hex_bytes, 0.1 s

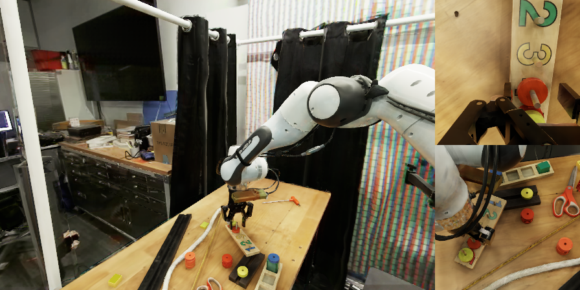R 68 551 778, -2 99 -13, -94 -7 -34, 52. Camera 597, -1 24 97, 100 3 0

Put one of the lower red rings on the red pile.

7FE80080B800800800598
